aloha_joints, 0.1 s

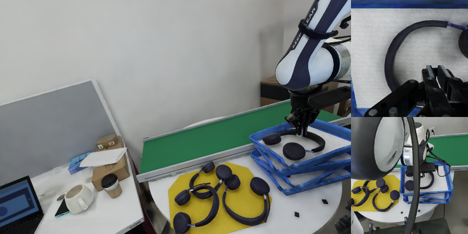R joints -45 14 17 -139 -11 151 -13, 432 -213 195, -3 0 -100, 9 100 0, 13. Camera 58 315 599, 90 -17 -40, -28 -93 -24
[-0.779, 0.247, 0.301, -2.432, -0.186, 2.639, -0.227, 0.15]

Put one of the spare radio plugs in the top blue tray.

[-0.752, 0.333, 0.265, -2.387, -0.254, 2.670, -0.181, 0.00]
